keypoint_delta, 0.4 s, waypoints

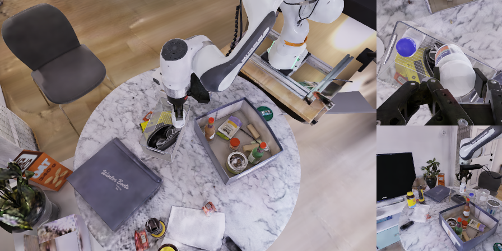R -38 815 478, 0 100 3, 10 3 -99, 46. Camera 1073, 0 89 46, 100 0 0

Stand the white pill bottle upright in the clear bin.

R428498586515498477494499557
